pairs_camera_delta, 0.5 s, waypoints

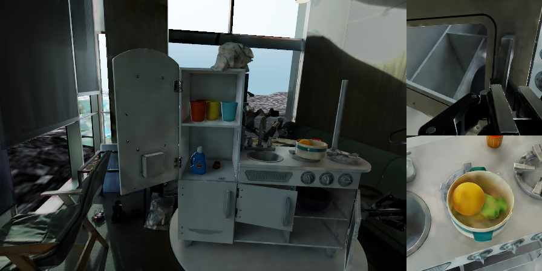R 600 276 804, -68 25 69, -32 -95 2, 17. Camera 318, 3 -97 -23

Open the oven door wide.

position x=+75 y=+5 z=+3 rotation rx=+10.3 ry=-12.2 rz=-6.0 grip=-16
